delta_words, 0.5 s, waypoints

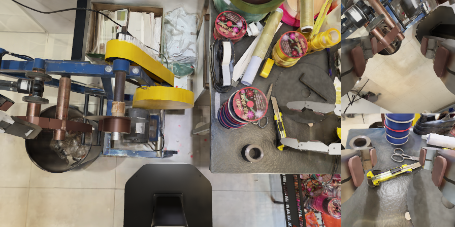R 392 757 71, -75 63 20, 23 -4 97, 101. L -407 678 78, 3 100 -8, 73 -8 -67, 102. Camera 838, 2 99 13, 100 -2 0

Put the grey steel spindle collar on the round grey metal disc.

R left 69 up 1 near 88 tipnear 3 ccw 23 tipright 10 close 1 L right 3
